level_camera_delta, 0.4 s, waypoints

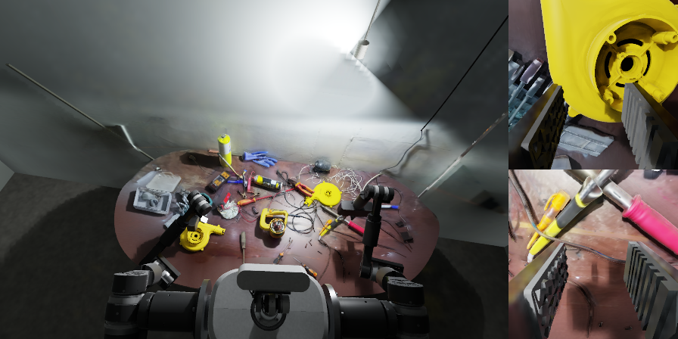R 492 1284 572, 0 100 3, 100 0 -4, 34. L -268 1333 553, -10 99 -2, -22 -4 -97, 34. Camera 1439, 2 83 55, 100 -2 0

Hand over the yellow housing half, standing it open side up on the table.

R500500500500500500499 L498553493516503498499
